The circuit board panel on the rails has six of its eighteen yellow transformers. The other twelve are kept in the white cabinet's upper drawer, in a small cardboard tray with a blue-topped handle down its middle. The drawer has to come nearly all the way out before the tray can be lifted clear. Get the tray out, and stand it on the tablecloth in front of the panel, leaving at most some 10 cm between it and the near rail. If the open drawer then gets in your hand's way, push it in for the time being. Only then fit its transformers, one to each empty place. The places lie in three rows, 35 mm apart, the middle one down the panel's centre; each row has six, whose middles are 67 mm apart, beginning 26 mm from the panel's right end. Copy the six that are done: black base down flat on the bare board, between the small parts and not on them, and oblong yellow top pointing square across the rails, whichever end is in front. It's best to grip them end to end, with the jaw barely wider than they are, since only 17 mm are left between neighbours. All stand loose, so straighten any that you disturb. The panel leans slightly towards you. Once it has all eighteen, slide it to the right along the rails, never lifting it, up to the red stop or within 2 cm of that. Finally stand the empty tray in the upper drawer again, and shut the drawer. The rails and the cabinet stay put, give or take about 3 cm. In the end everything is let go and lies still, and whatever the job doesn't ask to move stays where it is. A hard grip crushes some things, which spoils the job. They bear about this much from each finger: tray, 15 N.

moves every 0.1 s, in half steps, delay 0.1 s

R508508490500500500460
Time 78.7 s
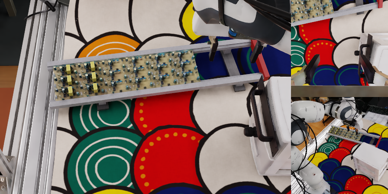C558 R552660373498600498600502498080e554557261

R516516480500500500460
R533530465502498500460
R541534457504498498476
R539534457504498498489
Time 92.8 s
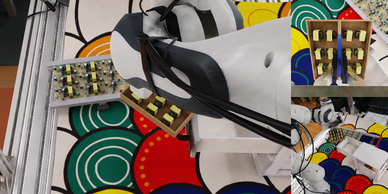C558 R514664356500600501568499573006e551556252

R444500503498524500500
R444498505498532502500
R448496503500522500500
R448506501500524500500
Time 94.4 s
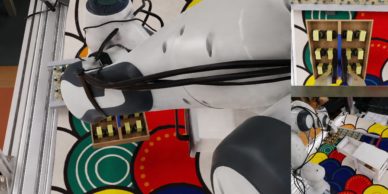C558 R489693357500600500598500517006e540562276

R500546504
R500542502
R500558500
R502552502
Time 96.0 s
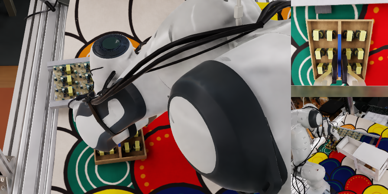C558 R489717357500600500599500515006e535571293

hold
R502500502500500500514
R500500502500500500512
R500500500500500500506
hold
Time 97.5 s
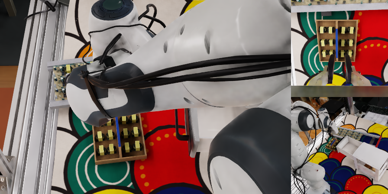C558 R492691358500600500599500513018e541561276

R570492497500512500500
R568492499500510500500
R566492497500510500500
R570500495500510500500
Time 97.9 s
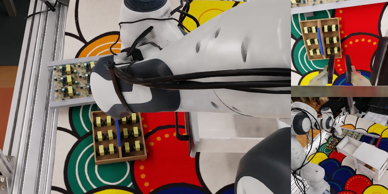C558 R508688358501600500600499504018e545559269

R560502499500508502500
R550500499
R546498499
R552498499
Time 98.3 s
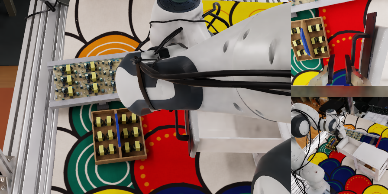C558 R518689358500600500600500500018e548558267

R564498499
R570500497
R564500497
R558500499
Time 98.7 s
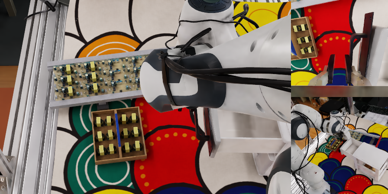C558 R531689358500600500600500500018e550558265

R552498499
R548498499
R540498499
R524500498
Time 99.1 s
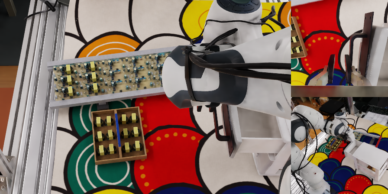C558 R542689358500600500600500500018e552557263

R520500498
R520500498
R522500498
R518498500
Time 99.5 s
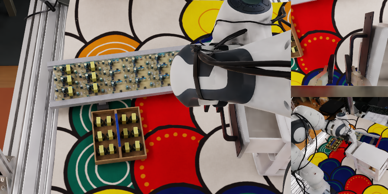C558 R546689358500600500600500500018e553557263

R516498500
R516498500
R518500498
R512500498
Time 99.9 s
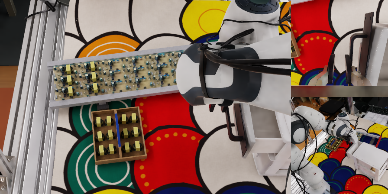C558 R549689358500600500600500500018e553557263

R506500498
hold
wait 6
R482500502
R464500501
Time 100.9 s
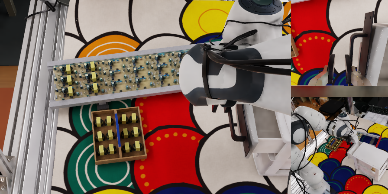C558 R549689357500600500600500500018e553557263

R448502505500488500500
R450504509500476500500
R458506513500468500500
R462506513500464500500
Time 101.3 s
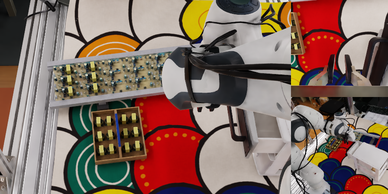C558 R540689358500600500599500513018e552557264

R462506513500464500500
R462506513500464500500
R464508513498464500500
R462506513498464500500
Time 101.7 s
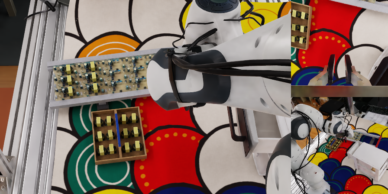C558 R532690360501600501592499540018e550558267

R462506513498464500500
R462504513500464502500
R464506511500464502500
R462506513500464502500
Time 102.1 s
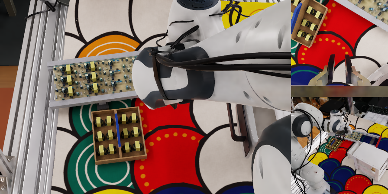C558 R524691363500600501575499566018e548559271

R460508511498464500500
R460508513498464500500
R464510511498464500500
R466512511500464500500
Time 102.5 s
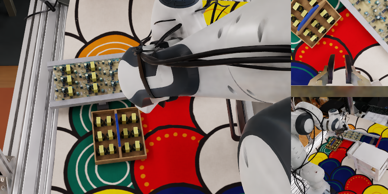C558 R517692365500600500557500582018e546560275

R466518511500464500500
R464522513500464500500
R458534513498464500510
R458540515498466500510
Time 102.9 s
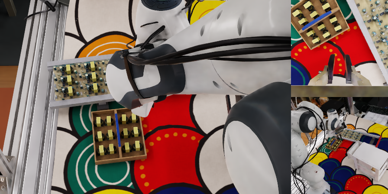C558 R509697367500600500529500596022e544563281

R472530511500480500505
R482524510500484500500
R484522506500480500500
R478528506500482502500
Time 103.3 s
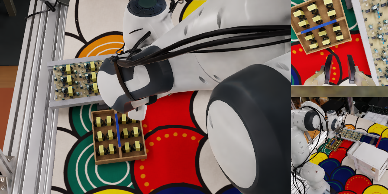C558 R505702368500600500515500599027e542566286

R482528508500486502500
R492516506500492500500
R492510504500494500500
R490512504500492500500
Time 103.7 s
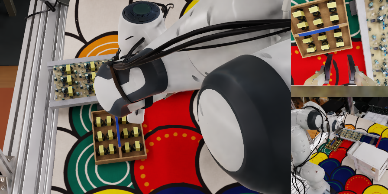C558 R502706369500600501506499600027e541568290

R488516504498490500500
R490516506498492500500
R490514506500492500500
R492508502
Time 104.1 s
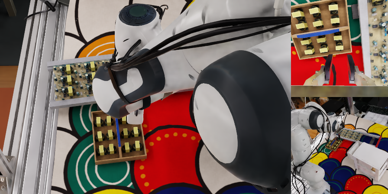C558 R500709370499600500499500600027e540569292

R494506502
hold
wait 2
R500516502500498500500
R500530502500496498500
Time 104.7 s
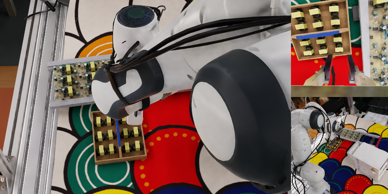C558 R500710370499600500498500600027e540570294

R500546502500494498500
R498550502
R500542502
R500532502
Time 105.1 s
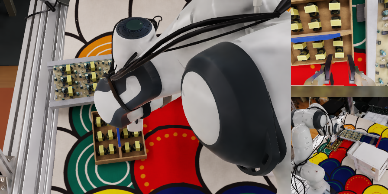C558 R499719370500600500495500600027e539574299

R500518502
R498512502
R500506502500498500483
R500502502500498500483
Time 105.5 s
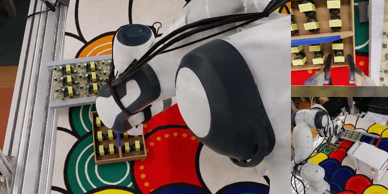C558 R499722370500600500495500600023e538576301

R500500502500500500491
R500500500500500500493
R502500500500500500493
R502500500500500500493
R502482500
R500464500
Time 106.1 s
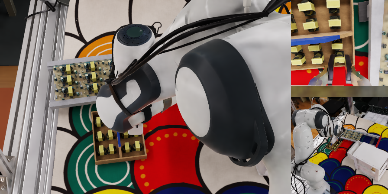C558 R500722370500600500495500600017e538576300

R506426506
R514404512
R531430531500498500490
R541472545502496500490
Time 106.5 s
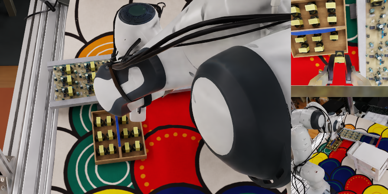C558 R502707373500600501494499600017e541571295

R543502555502496502504
R525500536
R523490534502496500490
R529492539502496500490
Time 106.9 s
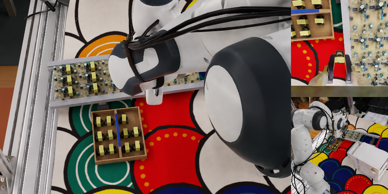C558 R509705382500600503492497600017e544571296

R547494559504496500504
R533498539
R523498534502496500490
R527494541
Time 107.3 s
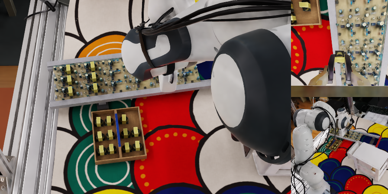C558 R517704391499600505489495599017e547574300

R547492561504496502504
R533498539
R521498532502498502490
R525494540502496500490
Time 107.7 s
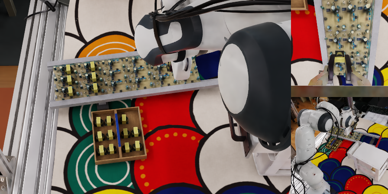C558 R524704400499600507487493599017e549576303

R545492561504496500504
R535498539
R521506532502498500490
R517508534502496500490
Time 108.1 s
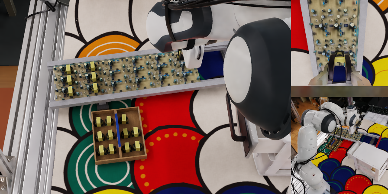C558 R531703409498600509485490598017e552580307

R531510545502496500504
R529510535
R512502518500498500490
R498508508
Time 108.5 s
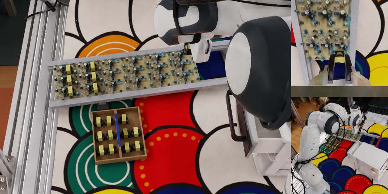C558 R537705417498599511483489598017e554583310

R498518502500500500504
R498524502
R500516504502500500490
R500510504
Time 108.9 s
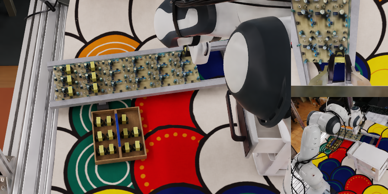C558 R536708417498599511483489598017e554585312

R500512504500500500504
R500516502
R500512504500500500490
R500504504
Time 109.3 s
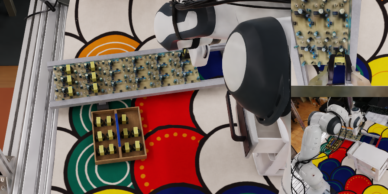C558 R536711417498599510483489598017e554586313

hold
R500500502500500500504
R500500500500500500490
R500500500500500500493
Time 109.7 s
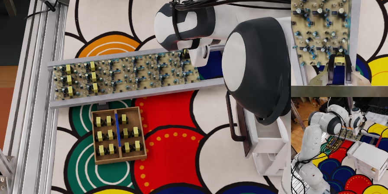C558 R536711417498599511483489598017e554587313

R500500500500500500494
R500500500500500500505
R500500500500500500505
hold
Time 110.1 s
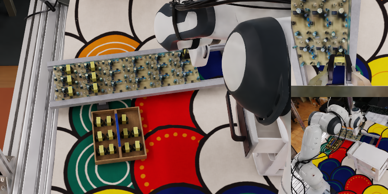C558 R536711417498599511483489598021e554587313

hold
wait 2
R500484498
R500468496
R487456470
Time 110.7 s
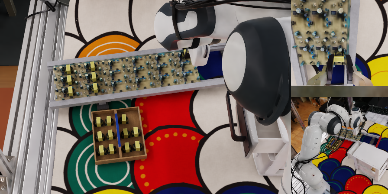C558 R537708418498599511483489598021e553585311

R471456443496502500500
R459480429496502500507
R461500435496502500507
R465514439
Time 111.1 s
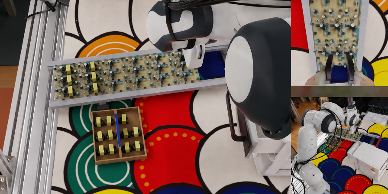C558 R529703406498600508483492598027e551578305

R465510439498502500500
R463502437
R463502439498500498500
R465508439498502500500
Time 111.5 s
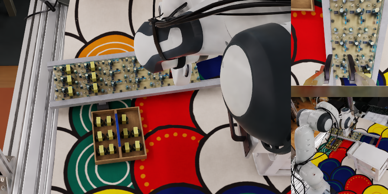C558 R523705395499600507484493598027e549574301

R465508439496502500500
R463506441
R463504439498502500500
R463506437498502500500
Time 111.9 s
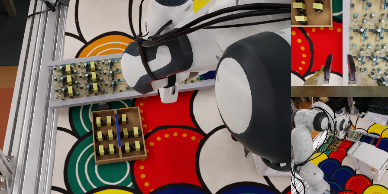C558 R515707383499600504484496599027e546571296

R465506439
R465506443498502498500
R471506449
R475504458498500500500
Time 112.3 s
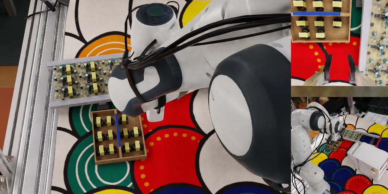C558 R507709370500600502485498599027e544568292

R483502466
R489502474
R488502480498502500500
R488500482
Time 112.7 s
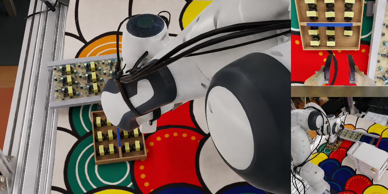C558 R504709365500600501485499599027e543567290

R490500484
R492500484
R492500484
R492500484
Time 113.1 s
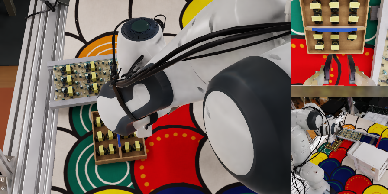C558 R502710362500600500486500599027e542567289

R492500484
R496500490
R498500496
hold
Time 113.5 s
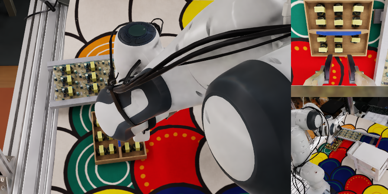C558 R501710360500600500486500599027e542567288

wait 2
R500514498498502500500
R500528498
R500544500500504500500
R502550502
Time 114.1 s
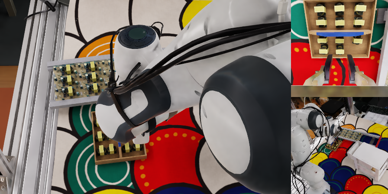C558 R501714359500600499488501599027e541569291

R500542500
R500532502
R500518504
R500514502
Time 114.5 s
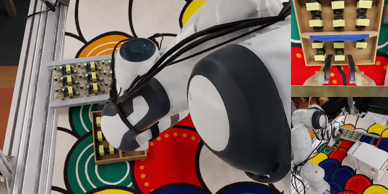C558 R501721359500600500488500599027e540572296

R498506500500500500482
R498502502500500500482
R500500502500500500491
R500500500500500500493
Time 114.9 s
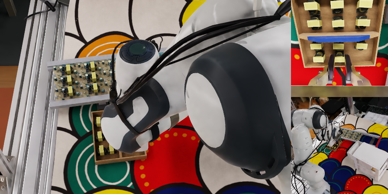C558 R501722360500600500488500599017e539572297

R500502498500500500493
R500502498500500500493
R500482500
R500462500
R508426508500500500504
R518404514498500500490
